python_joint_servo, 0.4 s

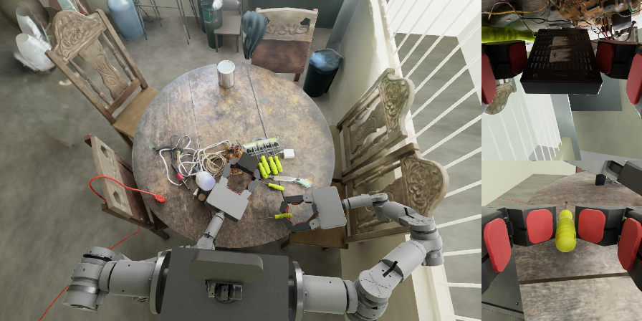R joints -35 38 146 56 0 79 -152, 300 -208 63, -20 92 -34, 98 20 -2, 2. L joints -76 -100 160 -84 90 52 111, 545 -26 75, 92 -32 -23, 38 89 25, 74. Camera 28 -24 1317, 40 2 -91, 8 -100 1
right.servo_j([-0.608, 0.658, 2.551, 0.984, -0.005, 1.376, -2.652])
right.gripper.move(0.002)
left.servo_j([-1.330, -1.739, 2.799, -1.473, 1.570, 0.900, 1.944])
left.gripper.move(0.074)

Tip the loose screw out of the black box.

right.gripper.move(0.000)
left.servo_j([-1.341, -1.747, 2.726, -1.115, 2.087, 0.970, 1.336])
left.gripper.move(0.062)
